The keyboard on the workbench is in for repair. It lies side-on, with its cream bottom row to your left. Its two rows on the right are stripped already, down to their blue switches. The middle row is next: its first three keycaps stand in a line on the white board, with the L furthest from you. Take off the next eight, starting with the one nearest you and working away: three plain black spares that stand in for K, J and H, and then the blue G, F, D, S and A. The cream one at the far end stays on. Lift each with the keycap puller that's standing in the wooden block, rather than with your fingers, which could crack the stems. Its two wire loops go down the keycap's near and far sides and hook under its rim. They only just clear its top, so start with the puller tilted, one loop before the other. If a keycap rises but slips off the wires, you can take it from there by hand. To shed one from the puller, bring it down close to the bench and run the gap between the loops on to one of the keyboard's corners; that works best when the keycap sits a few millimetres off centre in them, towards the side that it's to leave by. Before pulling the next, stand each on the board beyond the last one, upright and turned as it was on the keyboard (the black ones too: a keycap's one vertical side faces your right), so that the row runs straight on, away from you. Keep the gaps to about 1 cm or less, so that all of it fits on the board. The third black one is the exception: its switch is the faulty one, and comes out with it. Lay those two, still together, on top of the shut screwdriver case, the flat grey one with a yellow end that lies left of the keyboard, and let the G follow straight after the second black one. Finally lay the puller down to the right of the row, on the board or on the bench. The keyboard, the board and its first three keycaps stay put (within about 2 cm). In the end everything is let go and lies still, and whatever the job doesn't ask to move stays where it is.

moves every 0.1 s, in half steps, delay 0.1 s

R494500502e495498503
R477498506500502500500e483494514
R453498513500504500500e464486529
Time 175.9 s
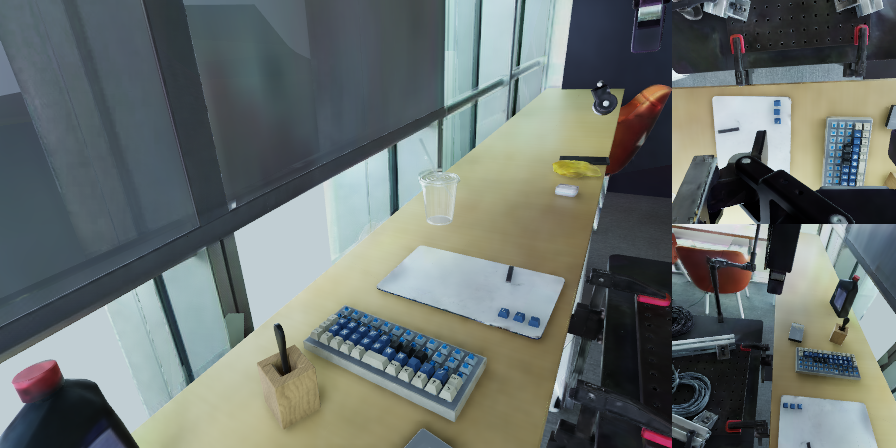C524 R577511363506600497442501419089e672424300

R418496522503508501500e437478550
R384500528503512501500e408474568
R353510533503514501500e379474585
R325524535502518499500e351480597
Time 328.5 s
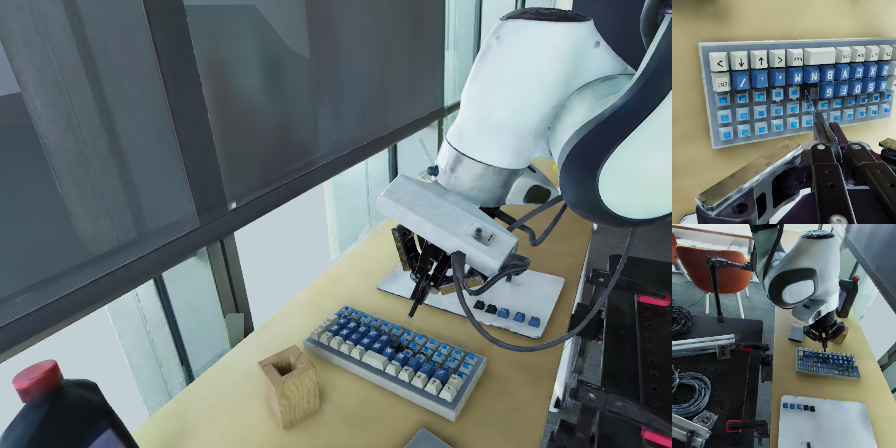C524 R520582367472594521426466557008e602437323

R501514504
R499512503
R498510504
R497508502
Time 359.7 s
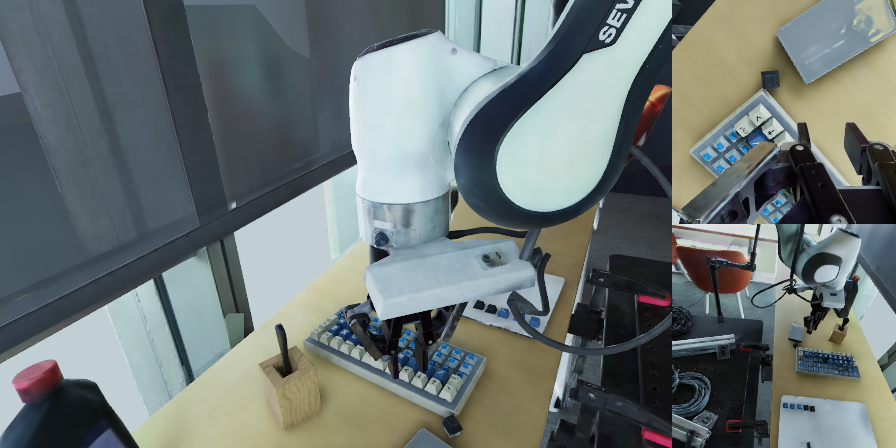C524 R516591342501600499402501480032e596443329

R554516487501516502500
R536520490501512502500
R522524490501508502500
R516528491501508502500
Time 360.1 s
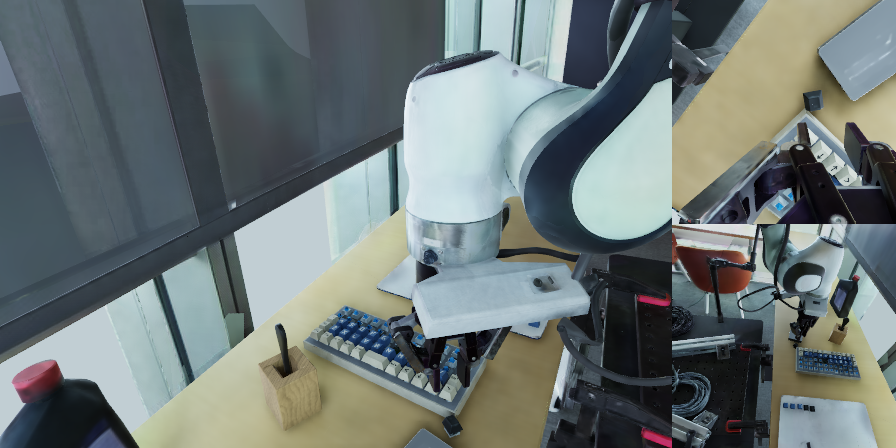C524 R525595341501600499401501488032e598441328

R512530492501506502500
R501524494
R491526494
R484528494
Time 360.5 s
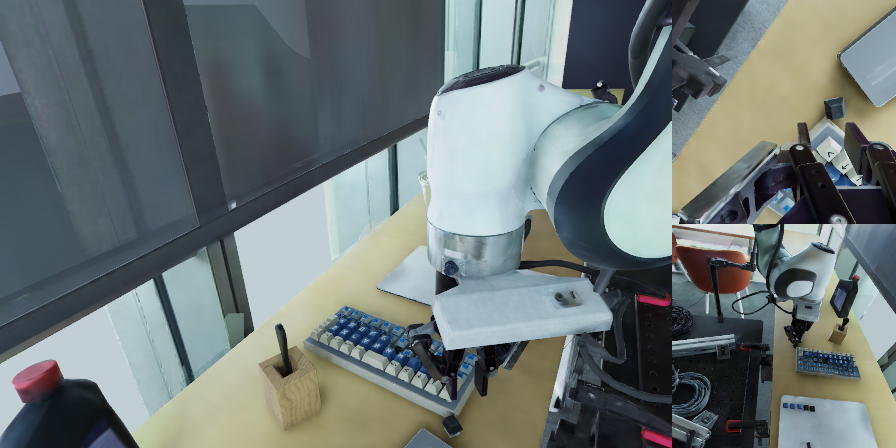C524 R530598341501600500400501492032e597442328

R481530496
R478532496
R478532496
R476532497
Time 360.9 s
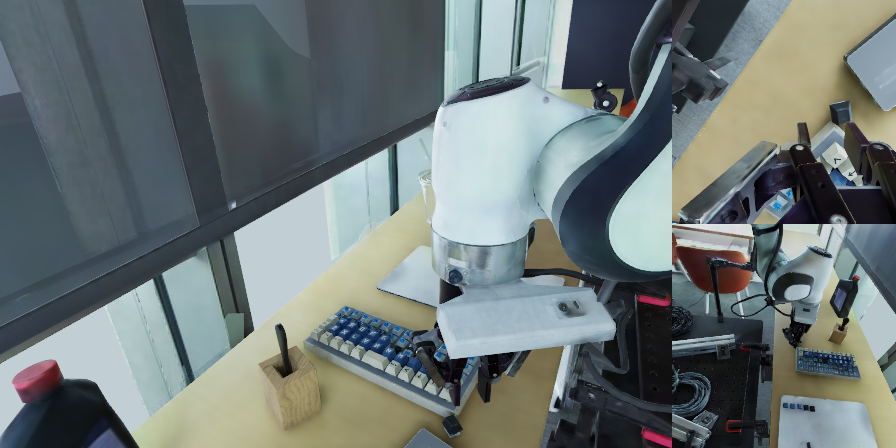C524 R531600340501600500400501492032e596443328

R474528498
R473522496
R472516498
R472514498
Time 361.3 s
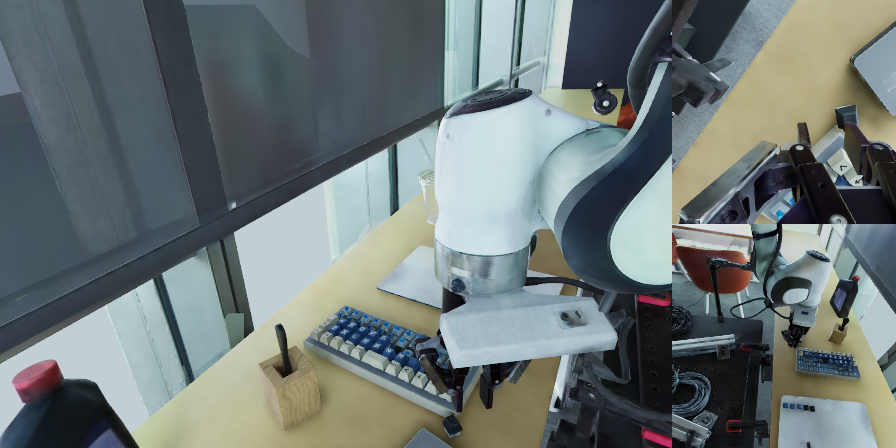C524 R531602340501600500400501492032e595444328

R470512499
R470512499
R474512498
R482512498
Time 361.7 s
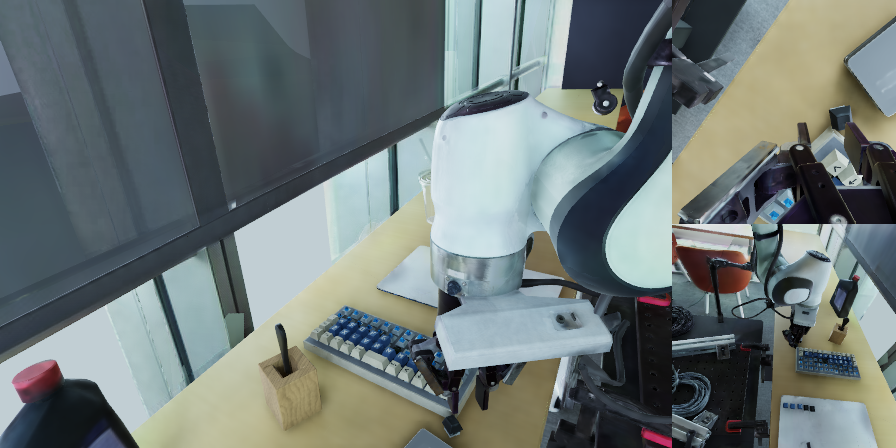C524 R529603340500600500400500491032e594445328

R490508500
R496504501
hold
R503496501
